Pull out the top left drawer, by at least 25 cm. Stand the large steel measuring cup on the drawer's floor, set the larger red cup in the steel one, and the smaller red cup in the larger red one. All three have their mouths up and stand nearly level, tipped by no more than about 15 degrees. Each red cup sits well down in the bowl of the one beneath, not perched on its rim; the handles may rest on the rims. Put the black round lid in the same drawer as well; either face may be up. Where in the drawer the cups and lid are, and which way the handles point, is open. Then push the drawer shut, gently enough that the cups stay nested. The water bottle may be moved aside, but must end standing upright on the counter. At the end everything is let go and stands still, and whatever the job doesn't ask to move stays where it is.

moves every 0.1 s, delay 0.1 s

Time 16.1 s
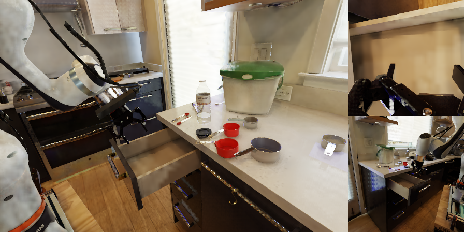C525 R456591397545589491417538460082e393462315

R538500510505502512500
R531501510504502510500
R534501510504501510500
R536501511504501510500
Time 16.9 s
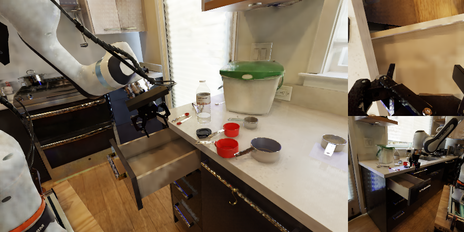C525 R476587398530595496409527468082e401462319

R543501512505502511500
R536502511504501508500
R538502510503501508500
R539502510503501509500
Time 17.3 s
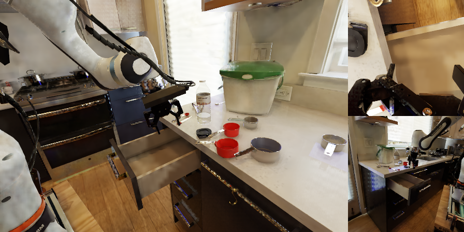C525 R487585399522598501407521471082e405462323

R544501510503502511500
R536502508501501509500
R538502509501502509500
R537502510501502509500
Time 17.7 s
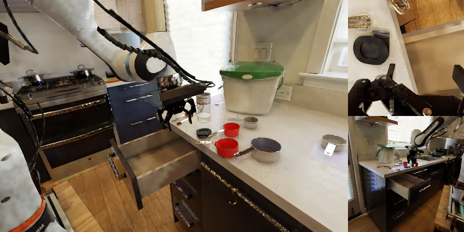C525 R499583400515599504405515475082e410464328

R538502511502502510500
R535502510502501509500
R531503510502500508500
R526505511501500508500
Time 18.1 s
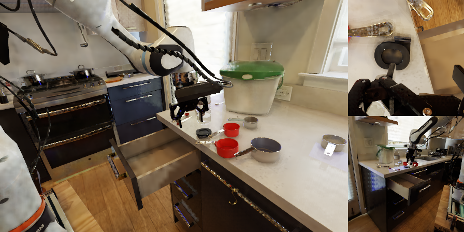C525 R509582400508599506403509478082e416466334

R521505511501500507500
R518505511501500506500
R514505510501500505500
R511505510501499505500
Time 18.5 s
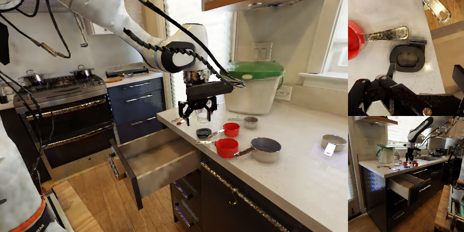C525 R516581400504600507402505479082e420468338

R510505509501499505500
R509505509501499505500
R509506509501500505500
R507506509501499505500
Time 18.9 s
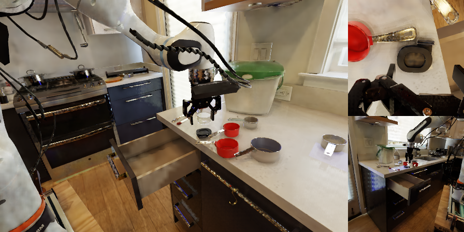C525 R519580401502600508402503480082e423469339

R504507509501499504500
R501507509501499503500
R499507509501499503500
R498507509501499503500
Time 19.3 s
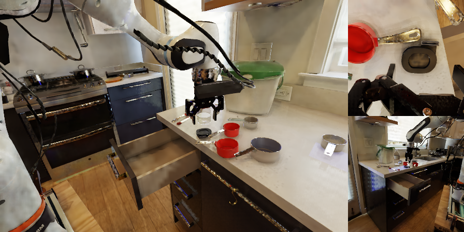C525 R521580401501600508402502480082e424470341

R498506509501499503500
R498506508
R499505506
R499503504
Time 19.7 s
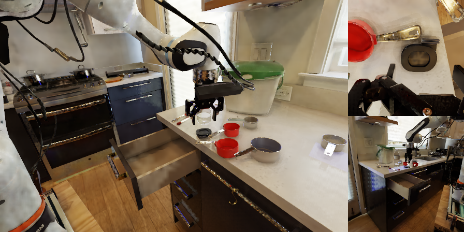C525 R521582402498600509402500480082e425471342

R498501503
R498499502
R498498501
R498498500
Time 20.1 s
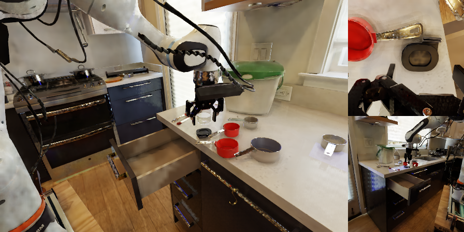C525 R521583403498600508402500479082e426471343

R498498499
R498499499
R498499499
R498499499
R498499499
R498499499
R498499499
R500504501500503500500
R501510503500507500500
R501518504500507500500
R502525504500506500500
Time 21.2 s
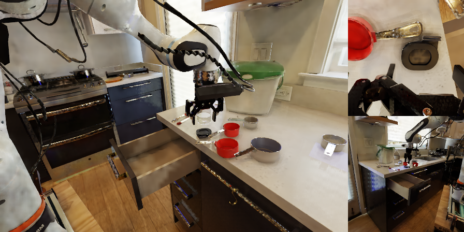C525 R520583403498600509402499481082e426471343

R504528503500505499500
R506527503500504498500
R507522503500504498500
R506518503500503498500
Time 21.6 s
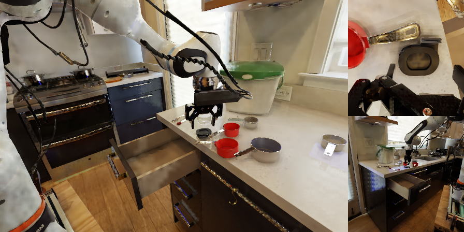C525 R519588404496600509401498484082e427473345

R506516502500503498500
R506516502500502497500
R506517502500502497500
R505518502500502497500
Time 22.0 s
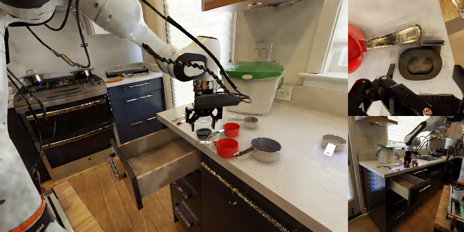C525 R520591404497600508401498485082e428473346

R505515501500502498500
R505512501
R506509501501502498500
R507507502501502498500
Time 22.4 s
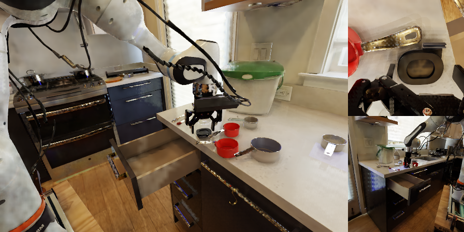C525 R519593404496600508401498485082e428474347

R507507501501502498500
R505507500
R503506500
R502503500
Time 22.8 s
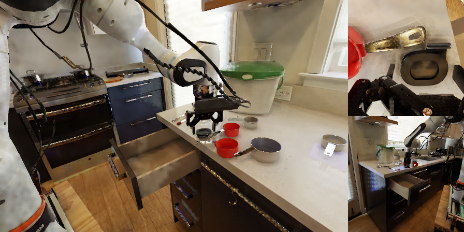C525 R520594404498600509401499486082e429474347

hold
hold
R500498500
R500498500
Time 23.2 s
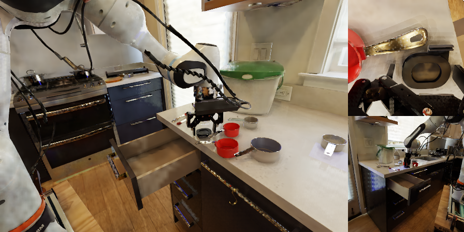C525 R521595404498600509401500487082e429475347

R500498500
R500498500
R500498501
R500498501
R500498501
R500498500
R500498500
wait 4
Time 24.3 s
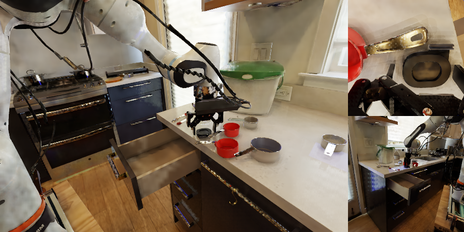C525 R521595404499600509401500487082e429475347

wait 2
R499500499499500500460
R499500499499500500460
R499500499499500500460
R499500499499500500460
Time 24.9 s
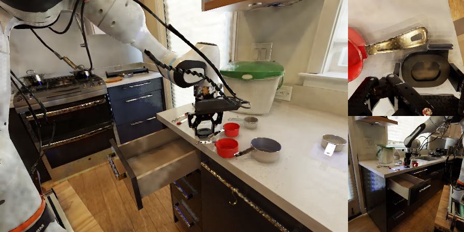C525 R521595404499600509401500487067e429475347

R499501499499500500460
R499501499499500500460
R499501499499499500460
hold
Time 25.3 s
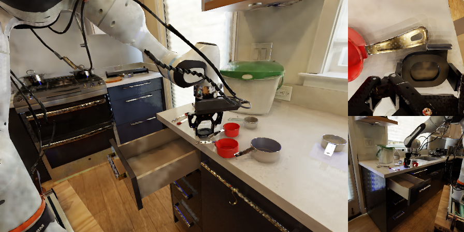C525 R521595404499600509401500487065e429475347

hold
hold
hold
R499489500
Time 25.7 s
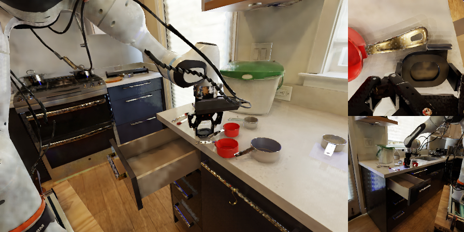C525 R521595404499600508401500487065e429475347

R499478500
R486464500500504500490
R473453500501507500490
R459461499501510500490
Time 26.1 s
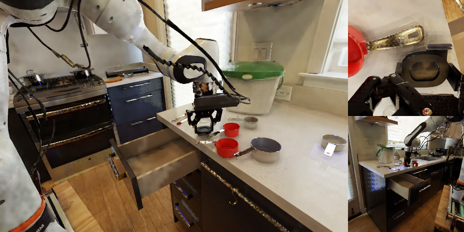C525 R520590404498600507401499488065e427473345

R449474496501511500490
R443489493501512500490
R456497492501509500490
R459504493502509499490
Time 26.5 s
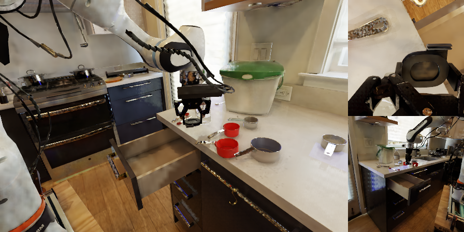C525 R507582405498600506400498498065e419468338

R461508495502510497490
R457511496502511497490
R465508498502509497490
R464510498503509498490
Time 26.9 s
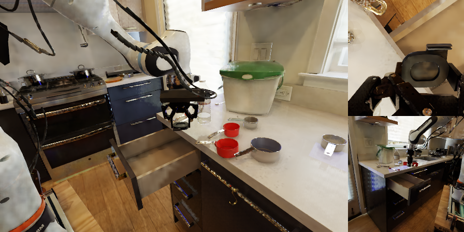C525 R496585403498600505400498507065e414465333

R464511497503510497490
R460515497503511497490
R468511498503509497490
R467513498503509498490
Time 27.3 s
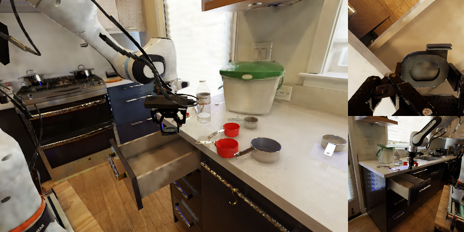C525 R485589402499600505401499516065e410464330

R467515498503510498490
R463519498503511498490
R471514499503509497490
R470517499503509497490
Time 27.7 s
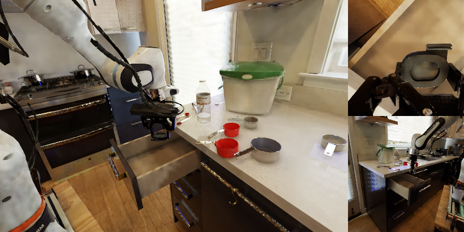C525 R474595402500600505403499525065e408463328

R470518499503510497490
R466523499503511498490
R474517499503509498490
R474520499503509498490
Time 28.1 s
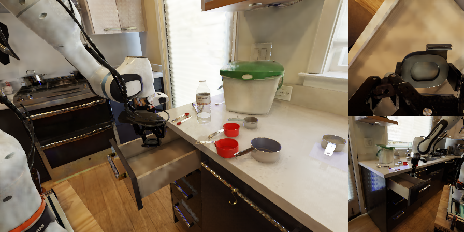C525 R465602401501600505406500534065e406463328

R475523500503510498490
R472529500503511498490
R478524501503509498490
R481529501502509498490
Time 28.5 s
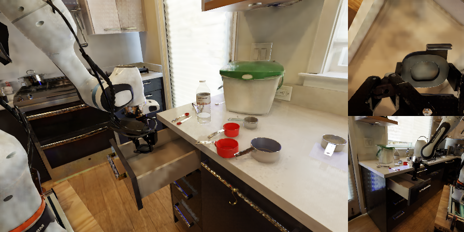C525 R456608400502600506409500542065e406463329

R484534502502510498490
R484540502502511499490
R488533503502509499490
R494533503502506499490
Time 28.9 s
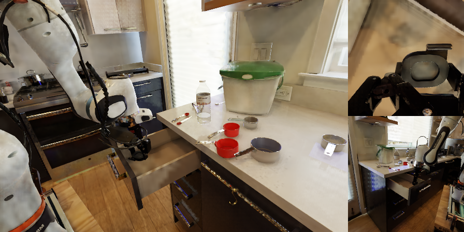C525 R450617400504600506413500550065e408464335

R500531504502504499490
R502529504502503499490
R503527504502503499490
R504524505502503499490
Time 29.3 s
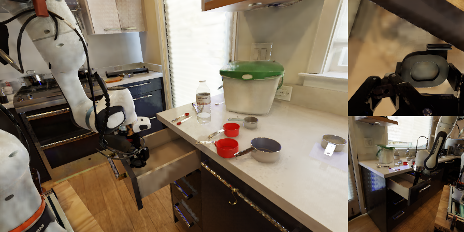C525 R448625399504600506415501552065e412467343

R505520506502503499490
R507516506502502499490
R508514507
R508513506
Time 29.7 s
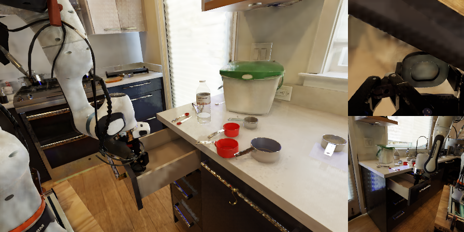C525 R447630399504600506415501553065e414470348

R509513506502502500490
R509512505
R509509505
R510507505
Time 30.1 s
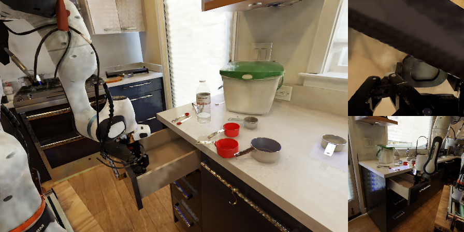C525 R447633399504600506415500553065e416471351

R509504505
R509503505
R509502504
R509502504
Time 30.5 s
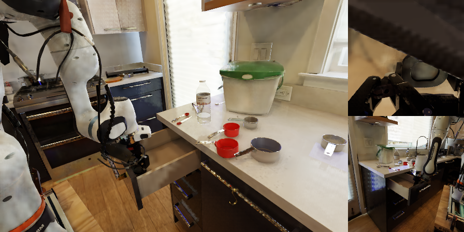C525 R447634400504600506416500554065e417472352

R507502502
R505502501
R503502501
hold
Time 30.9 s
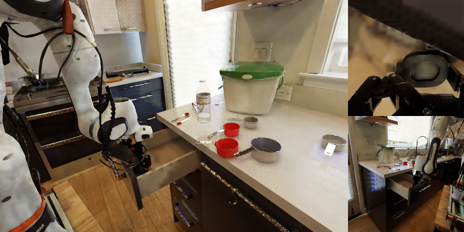C525 R449634400504600507416500554065e418473352

hold
hold
hold
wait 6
R499500499500500500517
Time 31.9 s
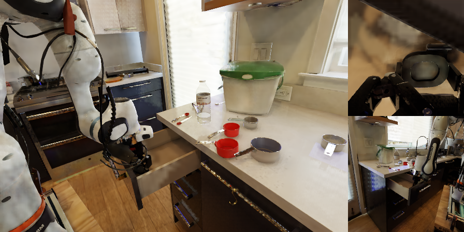C525 R449634401504600508416500554065e418473353

R499500499500500500517
R499500499500500500517
R499500499500500500510
hold
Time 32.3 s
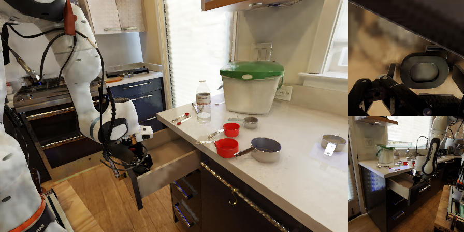C525 R449635401504600507416500554081e418473353

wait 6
R500487500
R500475499
R509454496499504500491
R516436490498507501491
R529428482498510502460
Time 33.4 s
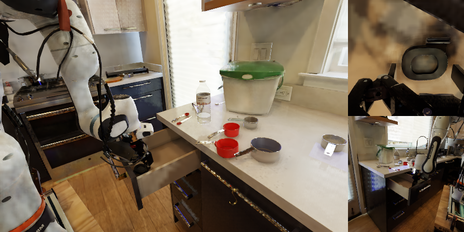C525 R451630401505600508416500555075e416471348

R538427478499512502465
R546434473499513502468
R553442471498513502478
R552454472498511502488
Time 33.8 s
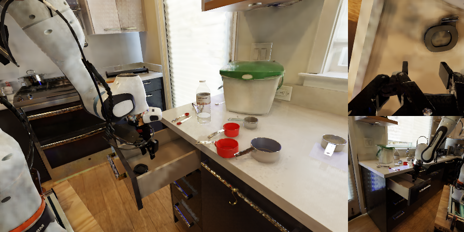C525 R463611397504600507423498564043e408464332

R548463476497509502500
R544470479497508502500
R532479484497505502500
R532480485497505502500
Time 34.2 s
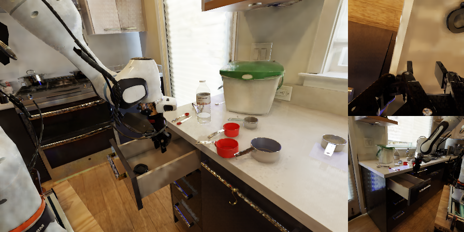C525 R477600390504600507431498572037e406462324

R534480483497505502500
R539477481497506502500
R534481483497504501500
R536482483497505502500
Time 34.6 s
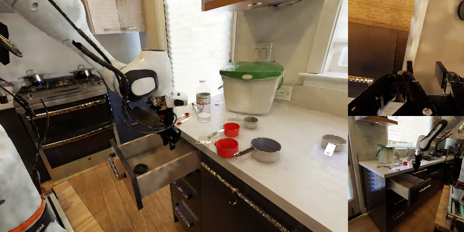C525 R486595386504600507436497577037e407462323

R537482483496505502500
R542482481496506502500
R536486484496505502500
R538487483496505502500
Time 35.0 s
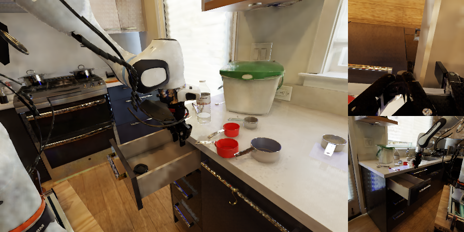C525 R496589382504600507441497580037e408463323

R539488483496505502500
R544486482496506503500
R537489484496505503500
R538489484496505503500
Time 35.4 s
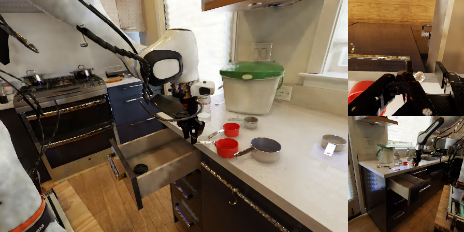C525 R506584378504600505445498584037e411463324

R540489485497506503500
R544487484497507503500
R537490486497506503500
R539490486497506503500
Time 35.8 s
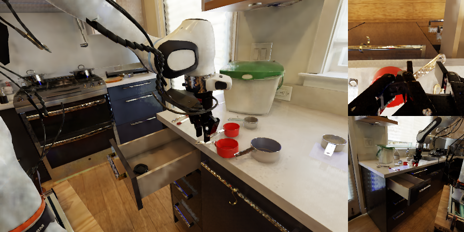C525 R517580373504600504451498587037e415464326

R540490486497506503500
R544489484498507503500
R537492486498505503500
R539492485497505503500
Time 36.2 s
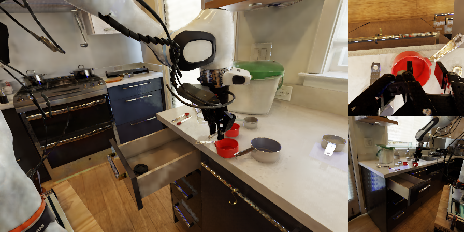C525 R527576369504600503457498590037e420466329

R541493485497506504500
R542492486497506504500
R539494487497505503500
R535497488497505503500
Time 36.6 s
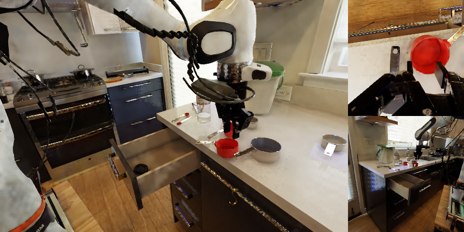C525 R537573365503600503462498593037e426469332

R529500491497504503500
R525501492498503503500
R521502493498503503500
R518501494498502503500
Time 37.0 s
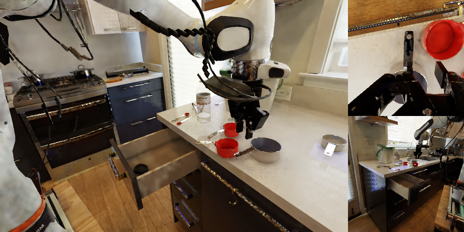C525 R545573362502600502466499594037e431471335

R515501495498502503500
R514501496498501502500
R513501496498501502500
R512501495498501502500
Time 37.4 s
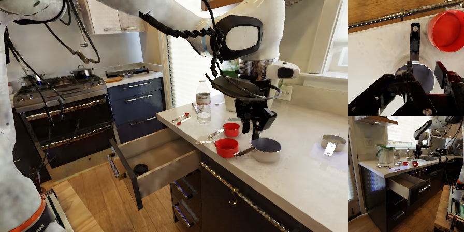C525 R549573361502600502468499595037e434473336

R510501496498501503500
R507501497498501503500
R505501498498501503500
R503501499
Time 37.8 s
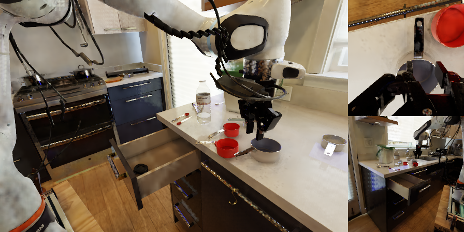C525 R551573360502600501469499595037e436474336

R502501499
R501501499
R502501499
hold
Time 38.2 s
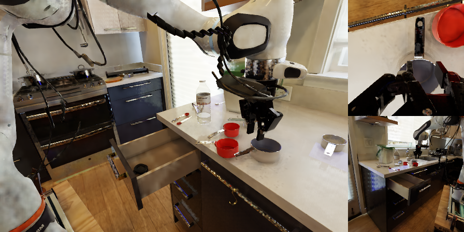C525 R552573360500600501470499595037e437475337

hold
hold
hold
R498499501
